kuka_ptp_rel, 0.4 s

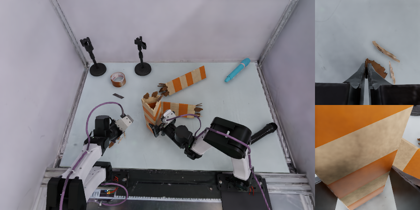R joints 61 112 35 76 17 1, 271 80 100, 72 69 -2, 69 -72 0, 73. L joints -2 51 16 -13 12 43, 235 283 40, 66 -24 -71, -63 -69 -35, 2. Camera -184 21 963, 53 6 -85, 4 -100 -4

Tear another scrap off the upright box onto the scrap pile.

R: GRIP(66.9)
L: PTP_REL {A1 -0.10, A2 0.05, A3 0.35, A4 -0.56, A5 -0.29, A6 -0.12}
L: GRIP(0.0)
